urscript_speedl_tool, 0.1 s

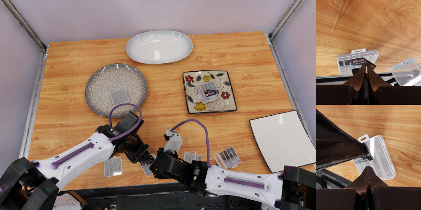R -16 770 90, -53 75 40, 83 55 7, 0. L -35 765 127, 34 94 3, 72 -28 63, 0. Camera 795, 0 91 40, 100 0 0

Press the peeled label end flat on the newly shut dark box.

speedl(in_tool([0.000, 0.000, 0.000, 0.00, 0.00, 0.00]), a=5) # right
rq_move(255) # right
speedl(in_tool([0.006, -0.004, 0.023, 0.00, 0.00, 0.00]), a=5) # left
rq_move(255) # left
